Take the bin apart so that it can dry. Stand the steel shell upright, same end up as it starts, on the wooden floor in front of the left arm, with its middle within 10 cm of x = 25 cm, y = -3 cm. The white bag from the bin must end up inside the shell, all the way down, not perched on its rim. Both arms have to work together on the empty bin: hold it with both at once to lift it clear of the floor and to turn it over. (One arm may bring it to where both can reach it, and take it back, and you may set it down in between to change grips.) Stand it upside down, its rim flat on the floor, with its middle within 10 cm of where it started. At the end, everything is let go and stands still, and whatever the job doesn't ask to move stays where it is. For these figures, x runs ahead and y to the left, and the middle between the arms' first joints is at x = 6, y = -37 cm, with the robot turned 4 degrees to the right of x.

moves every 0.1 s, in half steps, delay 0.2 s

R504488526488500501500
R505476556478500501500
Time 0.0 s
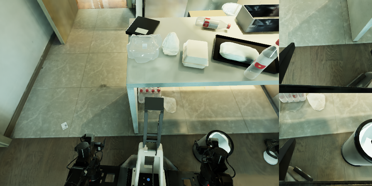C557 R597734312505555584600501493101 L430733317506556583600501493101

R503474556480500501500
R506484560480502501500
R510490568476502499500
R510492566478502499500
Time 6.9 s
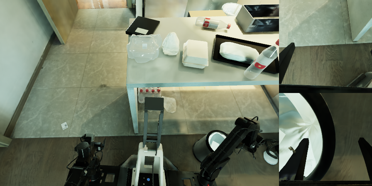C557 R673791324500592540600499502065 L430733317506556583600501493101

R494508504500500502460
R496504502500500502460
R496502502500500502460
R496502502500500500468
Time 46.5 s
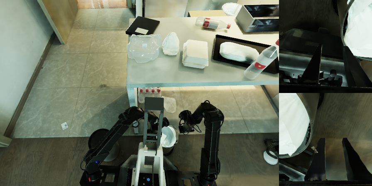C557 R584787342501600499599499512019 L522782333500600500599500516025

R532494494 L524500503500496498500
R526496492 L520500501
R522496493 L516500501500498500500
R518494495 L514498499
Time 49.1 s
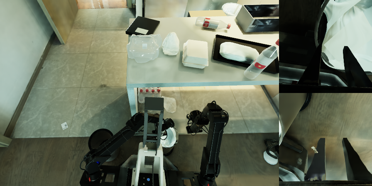C557 R597786341500600499599500512019 L532793335500600500598500519025

L498518504
L498518504
L496520504
L496516502
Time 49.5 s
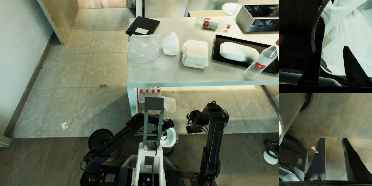C557 R597786341500600499599500512019 L533796335501600500598499520025

L496514502
L498514504
L498512502500500502475
L496508500500500502475
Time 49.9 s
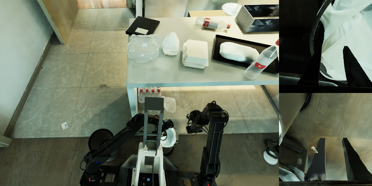C557 R597786341500600499599500512019 L533798335501600500598499520025

L498502502500500500489
L498502504
L498500504
L498500504
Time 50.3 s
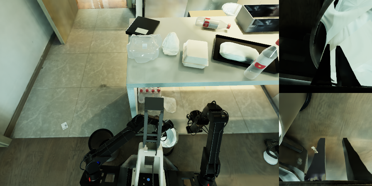C557 R597786341500600499599500512019 L533800335500600500598500519004

L498500504
hold
hold
hold
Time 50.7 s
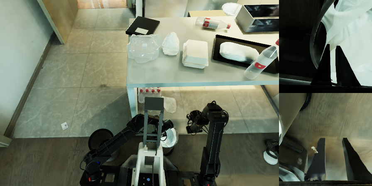C557 R597786341500600499599500512019 L532800335500600500598500519004

hold
R500510504499498510526 L496472498502500498497
R500522508495494518526 L492442494502500496497
R507530512491496521514 L490420495502500494497
R507522510495498512500 L500440496502502494497
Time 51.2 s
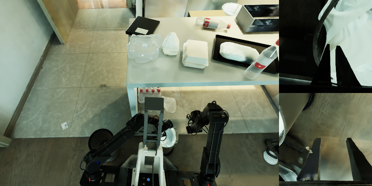C557 R596786341497600499599503513030 L532800335500600500598500520004

R509522512497498510500 L496446492502502494497
R503526510495496518500 L491440488
R509534514493496520500 L487426485500502494497
R508524508495498512500 L495444490502502494497
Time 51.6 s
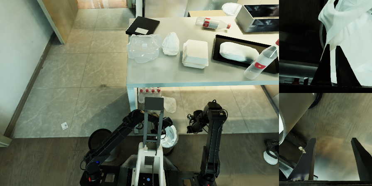C557 R596791342483598494597518517044 L530786335504600501598496520004

R507524510497500512500 L490446493502500492497
R503528510497498520500 L481440489502500492497
R509536512495498520500 L477426483503500490497
R508526506495500512500 L487446489502500492497
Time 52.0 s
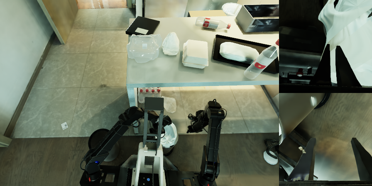C557 R596795343473596491594529518044 L528776334508600502598492520004

R506526508497500514500 L481452487501502490497
R502530508497500520500 L471448486503500488497
R509538510495500520500 L461434484503500484497
R506526504495500512500 L475454489503500488497
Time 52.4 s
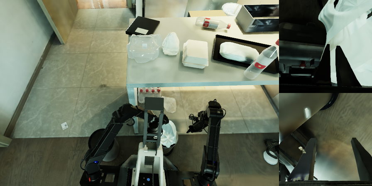C557 R597799345460591488589541519044 L525766332514599504597485520004

R504526506497502512500 L471460490501498488497
R498530508499502520500 L463454486501498484497
R502540508497502522500 L451440485501498480497
R504530502497502514500 L465458492501498488497
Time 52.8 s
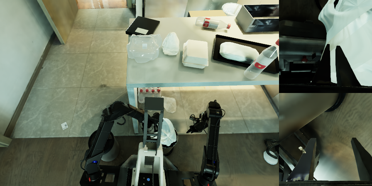C557 R597805346448584486582554517044 L517755330524597507594475521004

R502528504499502514500 L463464492499498488497
R496528504499502520500 L457460490499498484497
R496538504499504522500 L443448491499496480497
R498530498499504512500 L462464496499496488497
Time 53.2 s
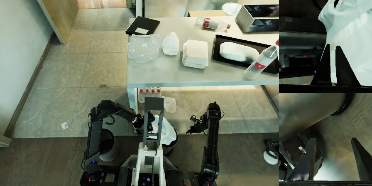C557 R597809346438577485576564516044 L511748329533594507592467523004

R496528498499504512500 L460472498502502492497
R492528502501504520500 L448470497502506494497
R492536500501504522500 L434460498502506492497
R496528496499504512500 L458472500502502494497
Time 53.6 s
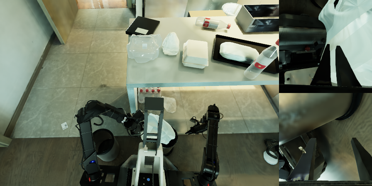C557 R595814347429569487567573514044 L502740328541591507588458523004

R492526496503506514500 L454482501504510500497
R486528499505508522500 L440484502506520506497
R488536493503508522500 L432478504506518506497
R483542487503510524500 L435476512508522506497
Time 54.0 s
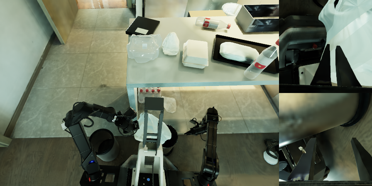C557 R593819347420559491558580514044 L492734328544589507588455516004

R479544489506512528500 L433478512510530507497
R487532491503508518500 L457486511506516504497
R496520492498502506500 L463484514508514502497
R500504502 L453482515510528505497
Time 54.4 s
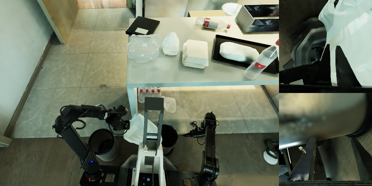C557 R589826346409542500542590513044 L477731329539592504592461494004

R500502506 L445480515510532507497
L449478519512530505497
L453480519512530505497
L453480519512530507497
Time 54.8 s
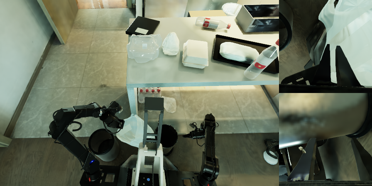C557 R589827345409541500541591512044 L469729330537593502590465474004

L457480519510530507497
L459480516510530505497
L459480516510530505497
L457480515510530507497
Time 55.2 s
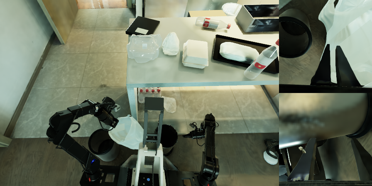C557 R589827345409541500541590513044 L459726334533594501582472449004

L455480517509530510497
L453480515509530512497
L447480515507528514497
L445482513507528514497
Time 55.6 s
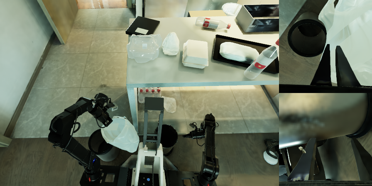C557 R589827345409541500541590513044 L450721337528596501564482425004

L435484514505522516497
L429484512503516518497
L422486509501506518497
L428490506499502516497
